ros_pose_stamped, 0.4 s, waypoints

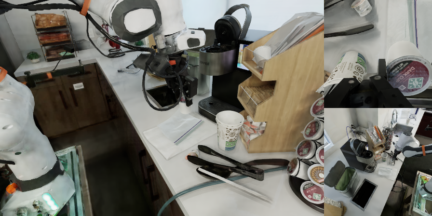R 469 -88 198, 19 0 -98, -13 99 -2, 49. Camera 194 -549 479, 34 80 -49, 90 -43 -8
pose: {position: {x: 0.4694, y: -0.0877, z: 0.1983}, orientation: {x: -0.066, y: 0.993, z: -0.005, w: 0.095}}
gripper: {position: 0.0491}

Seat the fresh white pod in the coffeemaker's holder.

pose: {position: {x: 0.5700, y: -0.0230, z: 0.3214}, orientation: {x: -0.061, y: 0.995, z: 0.007, w: 0.084}}
gripper: {position: 0.0386}
